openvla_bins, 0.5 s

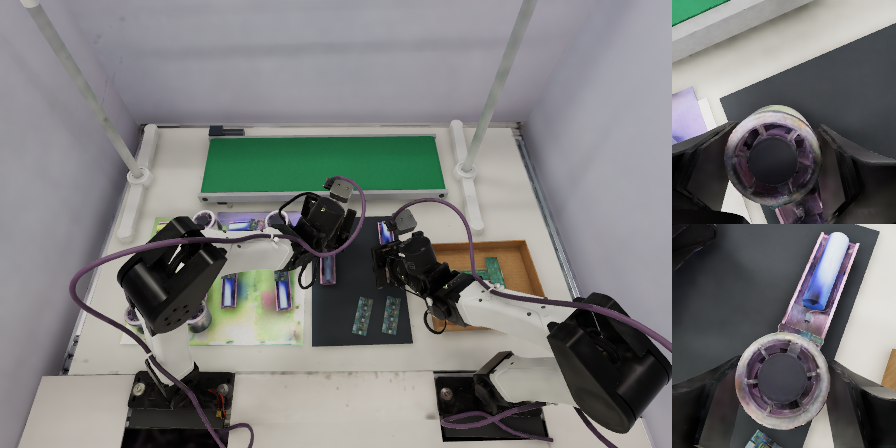R 121 88 890, -33 -31 89, 93 -28 24, 59. L -17 7 941, 24 -33 91, 93 35 -12, 59. Camera 851, 2 -52 -86

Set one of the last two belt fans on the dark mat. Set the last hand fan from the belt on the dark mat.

128 129 130 128 129 128 222 127 130 130 129 129 129 222
